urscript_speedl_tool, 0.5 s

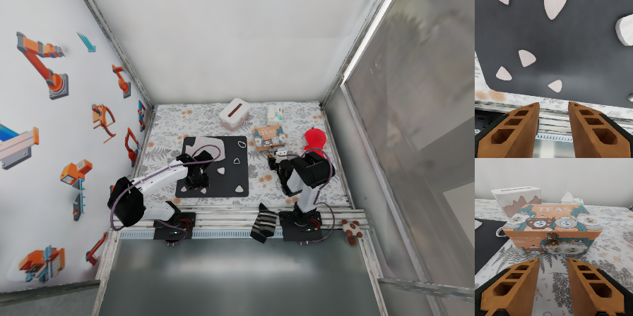R 191 900 513, -16 29 94, 99 0 17, 36. L -198 884 325, -1 100 0, 99 1 17, 38. Camera 954, -1 88 48, 100 2 0

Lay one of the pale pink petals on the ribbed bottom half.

speedl(in_tool([-0.002, -0.003, 0.054, -0.01, 0.01, -0.02]), a=5) # right
rq_move(162) # right
speedl(in_tool([-0.002, 0.004, 0.039, 0.00, 0.00, 0.14]), a=5) # left
rq_move(155) # left
